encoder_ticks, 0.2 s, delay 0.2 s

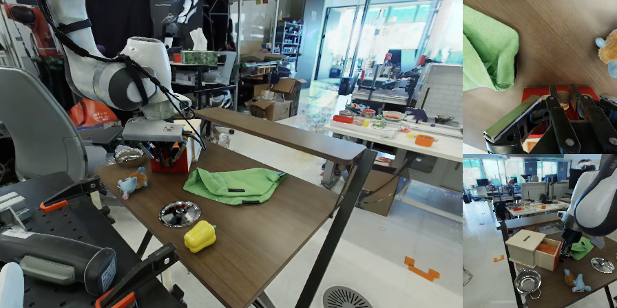R joints 17 46 5 -117 6 174 -32, 564 235 45, 15 14 -98, -71 70 -1, 23. Camera 244 -341 372, 66 63 -41, 70 -71 3
2241,2570,2103,714,2118,4032,1685,23

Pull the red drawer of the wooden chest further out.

2213,2559,2121,685,2115,4047,1667,0
